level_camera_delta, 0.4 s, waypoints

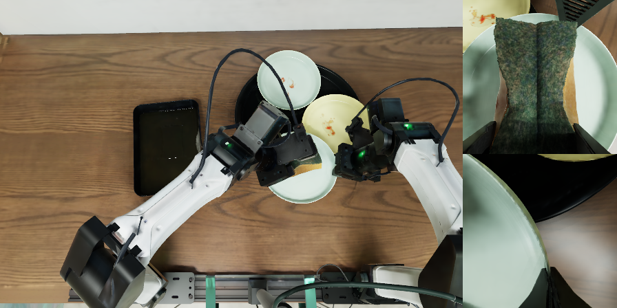R 236 764 226, -32 95 3, 93 32 -17, 3. L 107 703 229, 58 80 15, 26 -1 -96, 48. Camera 866, -2 94 34, 100 2 0

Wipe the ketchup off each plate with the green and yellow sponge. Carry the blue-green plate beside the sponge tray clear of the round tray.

R561502503500524499497 L500500500500499500456
